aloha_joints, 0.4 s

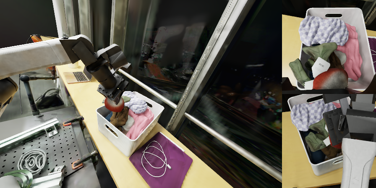R joints -11 118 139 -76 -21 -26, 459 -44 289, 59 25 -77, 37 -93 -1, 50. Camera 300 -398 566, 59 65 -49, 80 -56 21
[-0.189, 2.068, 2.426, -1.319, -0.366, -0.451, 0.68]

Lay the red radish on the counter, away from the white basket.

[-0.076, 2.015, 2.404, -1.291, -0.337, -0.380, 0.14]
